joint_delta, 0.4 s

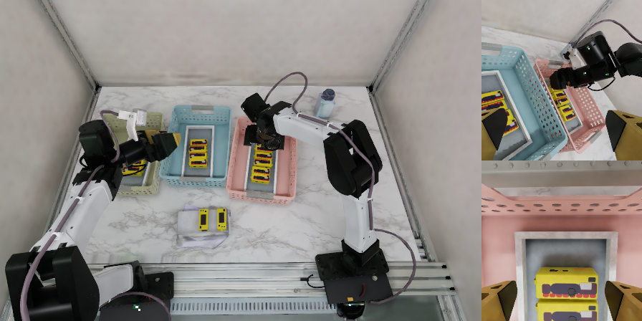R joints 31 119 90 -46 12 40, 415 -107 51, 33 -5 -94, -22 -98 -2, 76. L joints 3 72 43 5 56 -18, 340 171 238, 53 -82 -22, -58 -54 61, 81. Camera -118 41 856, 50 -7 -86, -11 -99 1

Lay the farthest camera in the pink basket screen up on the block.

R500530502495499500475 L500500500500500500501
